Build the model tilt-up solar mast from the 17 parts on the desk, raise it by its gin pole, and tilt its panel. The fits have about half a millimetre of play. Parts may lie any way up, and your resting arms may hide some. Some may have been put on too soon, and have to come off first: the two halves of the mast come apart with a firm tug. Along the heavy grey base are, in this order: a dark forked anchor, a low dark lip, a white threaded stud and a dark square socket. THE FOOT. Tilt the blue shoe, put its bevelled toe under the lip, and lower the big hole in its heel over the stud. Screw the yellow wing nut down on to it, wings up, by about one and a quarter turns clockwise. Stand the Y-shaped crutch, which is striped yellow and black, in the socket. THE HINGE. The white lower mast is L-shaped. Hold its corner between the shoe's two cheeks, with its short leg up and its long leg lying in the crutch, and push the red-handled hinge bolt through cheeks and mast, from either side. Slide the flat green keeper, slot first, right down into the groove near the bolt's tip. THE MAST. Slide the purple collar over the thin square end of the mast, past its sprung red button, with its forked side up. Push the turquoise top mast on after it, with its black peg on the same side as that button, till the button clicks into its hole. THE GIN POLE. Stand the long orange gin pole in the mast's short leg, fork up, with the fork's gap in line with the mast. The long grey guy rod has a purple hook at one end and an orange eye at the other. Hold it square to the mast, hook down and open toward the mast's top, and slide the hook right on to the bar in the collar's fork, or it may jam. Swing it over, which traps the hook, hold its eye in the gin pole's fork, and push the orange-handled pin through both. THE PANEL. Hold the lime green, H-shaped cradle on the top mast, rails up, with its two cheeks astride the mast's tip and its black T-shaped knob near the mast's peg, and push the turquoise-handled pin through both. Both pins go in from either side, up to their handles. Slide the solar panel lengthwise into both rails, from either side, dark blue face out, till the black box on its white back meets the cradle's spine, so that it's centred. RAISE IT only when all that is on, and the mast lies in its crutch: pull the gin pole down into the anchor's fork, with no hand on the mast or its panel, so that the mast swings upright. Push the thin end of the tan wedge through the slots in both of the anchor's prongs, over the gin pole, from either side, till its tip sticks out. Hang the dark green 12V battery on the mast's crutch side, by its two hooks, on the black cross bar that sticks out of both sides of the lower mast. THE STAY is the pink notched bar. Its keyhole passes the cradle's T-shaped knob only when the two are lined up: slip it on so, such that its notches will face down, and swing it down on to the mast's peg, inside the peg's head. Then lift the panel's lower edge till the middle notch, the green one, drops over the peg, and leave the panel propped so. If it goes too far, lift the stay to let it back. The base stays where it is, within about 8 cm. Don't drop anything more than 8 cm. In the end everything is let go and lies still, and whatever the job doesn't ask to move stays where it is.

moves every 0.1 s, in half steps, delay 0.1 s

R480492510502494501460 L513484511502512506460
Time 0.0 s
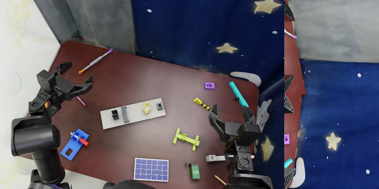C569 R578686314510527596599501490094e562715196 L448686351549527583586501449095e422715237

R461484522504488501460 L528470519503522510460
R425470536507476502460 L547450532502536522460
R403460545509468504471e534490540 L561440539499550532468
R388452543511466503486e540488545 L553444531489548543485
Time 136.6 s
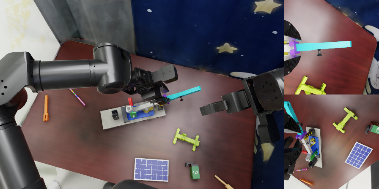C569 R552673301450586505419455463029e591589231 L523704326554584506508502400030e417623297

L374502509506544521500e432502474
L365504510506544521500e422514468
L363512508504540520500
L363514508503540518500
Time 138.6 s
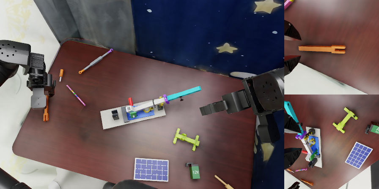C569 R552673301450586505419455463029e591589231 L394727336474596497404474488030e381639276

hold
hold
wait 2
L497520497
L490540495
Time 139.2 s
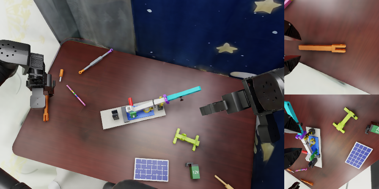C569 R552673301450586505419455463029e591589231 L394728336474597497404474488030e381639276

L483552492
L482554495
L486540496
L491526496
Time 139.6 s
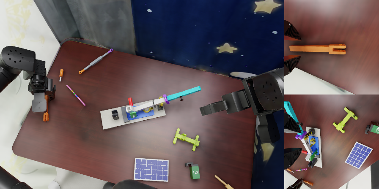C569 R552673301450586505419455463029e591589231 L392737335475597497404475489030e382641277

L496514499498500501470
L498506499498500501470
L498502499500500500478
L498502499500500500488
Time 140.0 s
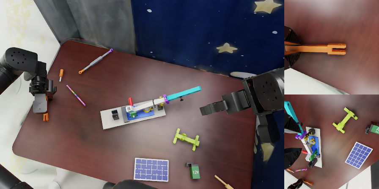C569 R552673301450586505419455463029e591589231 L391739335475597497404474489013e383642278

L498500499500500500488
L498500499501500502488
hold
hold
hold
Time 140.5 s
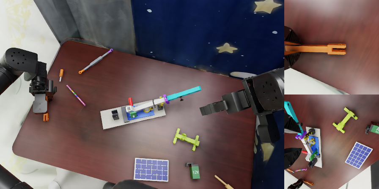C569 R552673301450586505419455463029e591589232 L391739335474597497404474489013e382642278

hold
R482502511504492505500 L510486497498496499490
R467506524509486510500 L519470494498494499490
R433510536514472519500 L554462493493478490490
R408508541518460526500 L586466488487462483490
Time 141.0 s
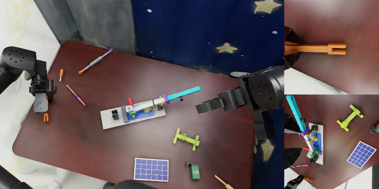C569 R547674304445583504425453454029e591591234 L394736333476597492404475484013e383641278

R391508525517452530500 L602464485477456479490
R386506510516448533500 L610458478472454475490
R400506492513450530500 L614454477465454473490
R417504480510452526500 L618452470461456472490
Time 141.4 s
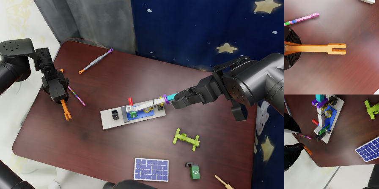C569 R525675308429569491457447427029e590599244 L417727329500595470411486456013e386641281

R444500479505466517500 L622452469458458470490e515518515
R465502485501480512500 L624452466453462468490e512524511
R484498494502490506500 L627452465451462466490
R496502499 L625452464451464468490
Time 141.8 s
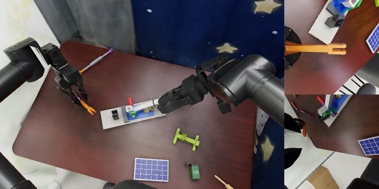C569 R515675305424561477481446418029e588604249 L443717322535577446426486434013e389643284

L625454458451466468490
L627456457451466466490
L625456451449466467490
L622458448449466467490
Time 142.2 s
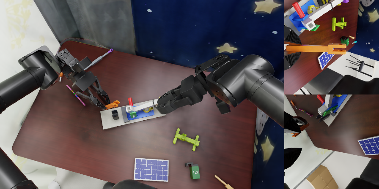C569 R514675305424561477482446418029e588604249 L470706314566542438442476422013e389647284

L617456445450466464490e484546480
L612456442450466463490e485554475
L597456441452468462490
L583460441456472465490
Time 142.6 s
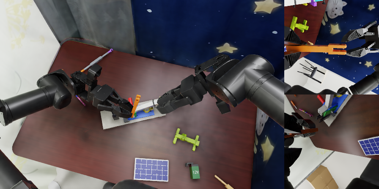C569 R514675305424561477482446418029e588604249 L494697304587500452456460420013e387655281

L554470457469480473490
L530478468480490481490
L515486487491494490490
L507496494
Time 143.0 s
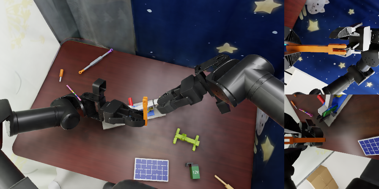C569 R514675305424561477482446418029e588604249 L504691297591476466458451423013e387661279

L502496501
L501496502
L501496502
L502496501
L501496502
hold
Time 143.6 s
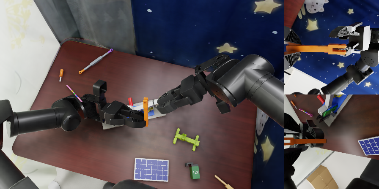C569 R514675305424561477482446418029e588604250 L505691296591476466458451423013e387662279

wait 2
R486510494
R469522488
R460530483
R457532481
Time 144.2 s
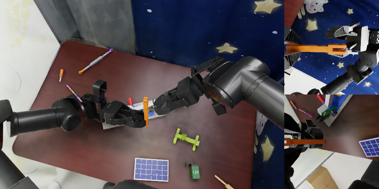C569 R511678304424562478481447417029e588604250 L505691296591475466458451423013e387662279

R466526485
R478518488
R490508495500500500471
R494502495500500500471
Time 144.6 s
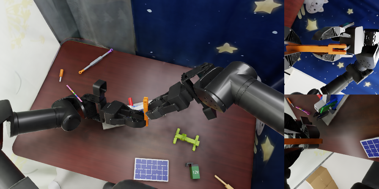C569 R505682302425562477481447417024e586606252 L505691296591475466458451423013e387662279

R497500497498500501480
R498500499498500501489
R498500499500500500489
R498500499500500500489
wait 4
L502500499500500500514
L502500499500500500514
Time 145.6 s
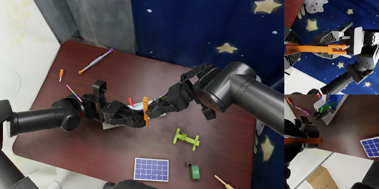C569 R505683302425562477481446418011e586606252 L505691296591475467459451423013e387662279

L502500499500500500511
L501502502500500500505
hold
hold
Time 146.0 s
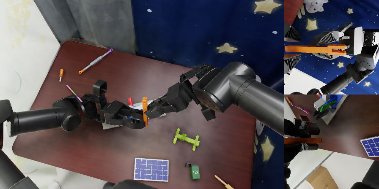C569 R505683301424561477481446418011e586606252 L505691296591475466458451423025e387662279

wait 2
L488504503
L479506506
L476508511
L480508510
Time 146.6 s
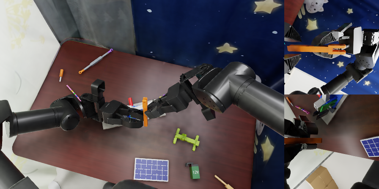C569 R505683301424561477481446418011e586606252 L502691297591475466458452423025e387662278

L489506505
L494504502
hold
hold
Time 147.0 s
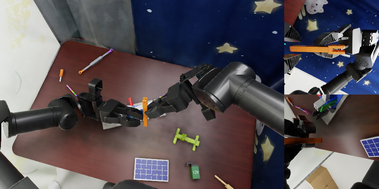C569 R505683301425561477481446418011e586606252 L500692298591475466458452423025e385661277

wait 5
R493504504508492498490 L481510493501500512500
R488508508515486496490 L463520486504500522500
R459514516527478492490 L435526500506496534500
R439522526536470488490 L417534509505494546500
R418532534541464484490 L412534540504490551500
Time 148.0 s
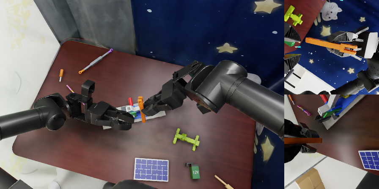C569 R500685305431569478490461408011e581606255 L490699297594495467470445422025e378655270

R411540545543462483490 L416532562502490549500
R426548538540464486490e438532539 L421528585504488549500
R447554532536468488490e459540533 L423528601504488549500
R470544517523480493490 L430526612506490550500
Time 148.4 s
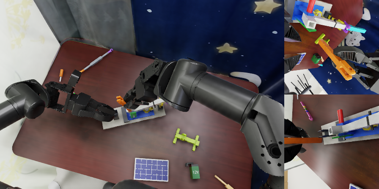C569 R485694314445583486513492401011e567608262 L471708309591531473498438422025e373648264

R481532506513486496490 L436526616509490552500
R497518503508494498490 L441522621513492552500
R498508499e512522507 L444522622513492552500e548494565
Re516524506 L449520625517492553500e556498565
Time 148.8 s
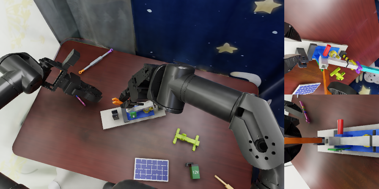C569 R482699316449585490521501402011e564612265 L456716332573566481527447419025e379645274

R494500493 L450524623519492553500
R494500495 L449528619522490554500
R499502496 L447524619522486556500
Re512520505 L449522611519482553500
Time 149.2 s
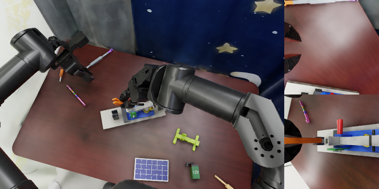C569 R482700316448585490521501402012e567614265 L444723357541591496549475417025e392643287

Re514524506 L452520601518480547500
R496498499 L462514571511484532500
L478508546504488520500
L486506523501492510500
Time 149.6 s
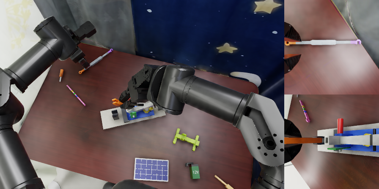C569 R482700315448585490521501402012e568616266 L435726375512599509563499422025e407643296

L498502507
hold
hold
hold
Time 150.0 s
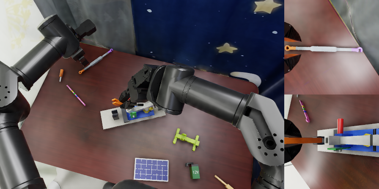C569 R482700315449585490521501402012e568617266 L434727377509599509565501424025e411643297

hold
hold
R504508499
R508518498498498501490
R505516496
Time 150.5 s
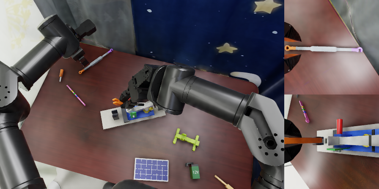C569 R482700316448585490521501402012e568618266 L434727377509599509565501424025e411643297

R504510499e511522503
R502506501e513522502
R498504499
R499504496
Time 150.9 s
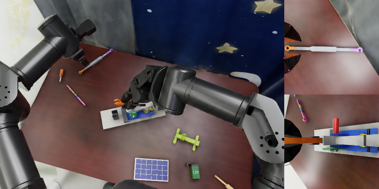C569 R483703316448585489521500402012e570621266 L434727377509599509565501424025e411643297

R499506498
R502508499
R502508499e509518502
R502506499e509516502
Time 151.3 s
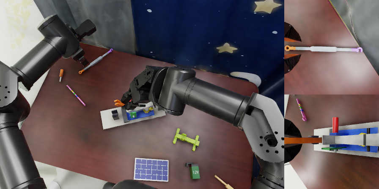C569 R483703316448585489522500402012e570622267 L434727377509599509565501424025e411643297

hold
hold
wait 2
R504512501
R509522502
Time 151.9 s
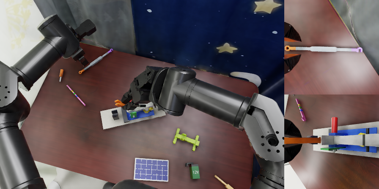C569 R484704316448585489522500402012e571624267 L434727377509599509565501424025e411643297

R511528503
R511528503
R507518502e511520501
R504506501e508514500
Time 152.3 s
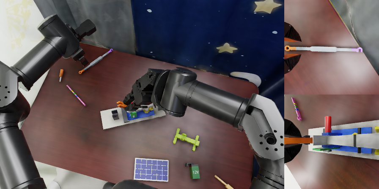C569 R485709316448585489522500402012e572627267 L434727377509599509565501424025e411643297

hold
hold
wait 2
R500500500501502502514 L502520501
R500500500501502502514 L506540500
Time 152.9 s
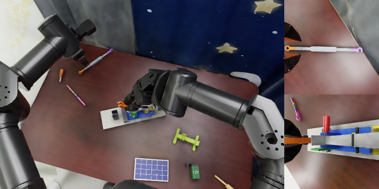C569 R486709316448585489522500402012e573628267 L434727377509599510565501424025e411643298

R507488502498500501511 L508554498
R511476501498500501505 L508556500
R512470507 L504544501
R514474504 L504530499
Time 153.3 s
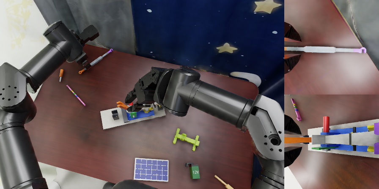C569 R488707317448585488521499402024e574627267 L435737378509599510565502424025e413648298

R506486500e512504497 L502512499500500500475
R500494500e506508500 L502504499500500500475
R495500497 L504500499500500500483
L504500499500500500494
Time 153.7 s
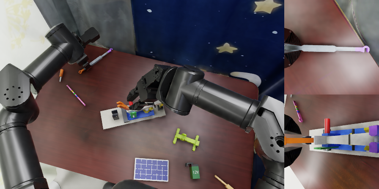C569 R489704317448585489521500402024e576627266 L435740378509599510565502424008e415650299

L503500497498500501494
L503502497498500499494
hold
hold
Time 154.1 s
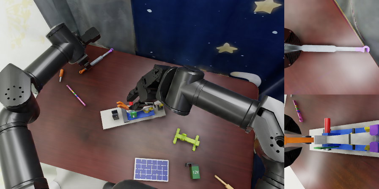C569 R489704317448585488521499402024e576627266 L436740378509599509565501424008e415649299

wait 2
R502476499498506499500 L503476497501504498494
R506456498496514499500 L508452491500508494494
R510428499493524498500 L527416478501516481494
R517416495491530496500 L543394462502524470494
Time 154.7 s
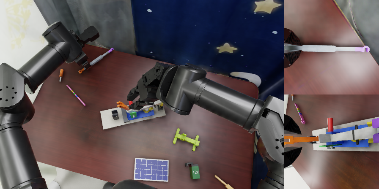C569 R490699316447584490513496401024e577623264 L437734375514599508561498421008e410647297

R521408494491532496500 L558386448500526465494
R524410491489534497500 L572386440498524463494
R530414489488538495500 L578394432496520464494
R536416488486540496500 L579400427496518464494e455498467
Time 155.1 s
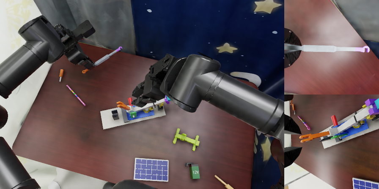C569 R495681314448585495487486402024e579613260 L449712363539592501545482413008e396640289

R542422488486544496500 L583410420494514464494e463508471
R547430489486548496500 L586420415490510465494
R547442484484546496500 L585430413487506468494
R550452486484546496500 L587434412487504468494
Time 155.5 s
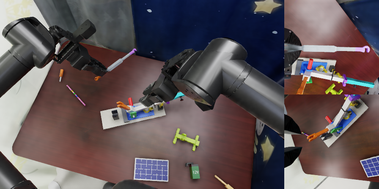C569 R503667309450586501455475414024e581604254 L467694346561579491531466411008e389640284

R550464486484544496500 L588442408483500470494
R552474487486542494500e509454458 L587450406480496473494
R554486486486544494500e507450452 L589460404478494473494
R557492488486546494500 L590464401476492474494e488534489
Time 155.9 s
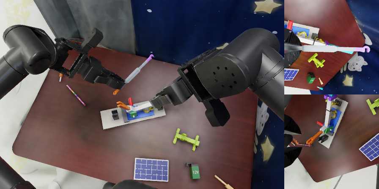C569 R512660305453588506431467436024e584597247 L487682326577561483523448418008e385642281

R561504482483548492500 L590476401471488477494e490540486
R561512480481552491500 L593482398468486476494
R563524480479558492500 L593500396461480482494
R563534480477564492500 L592512392454476486494
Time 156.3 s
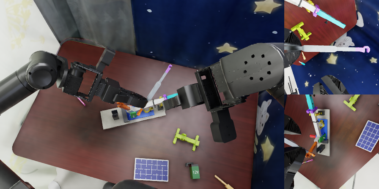C569 R522660301459591510412463471024e585588237 L507676306589541481520427434008e383649278

R552544479477560492500 L583532399450476492494
R543548481479556492500 L575544406448474494494
R527538486483540492500 L550542434460480499494
R519526493488524495500 L526534453471490502494
